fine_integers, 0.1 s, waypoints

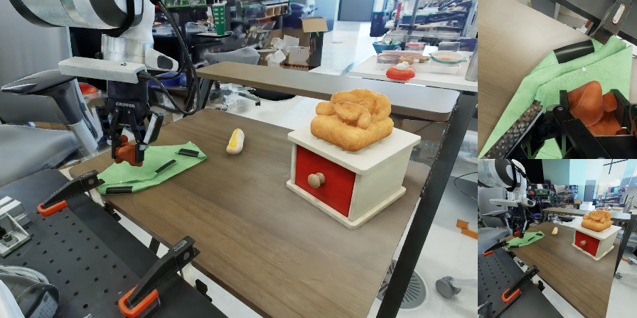R 423 164 48, -31 -9 -95, -51 86 9, 48. Camera 233 -353 325, 60 62 -51, 69 -72 -5
42347,16391,4795,7591,-27058,5,4804

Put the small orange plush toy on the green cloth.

42866,16293,3063,7462,-27187,447,950
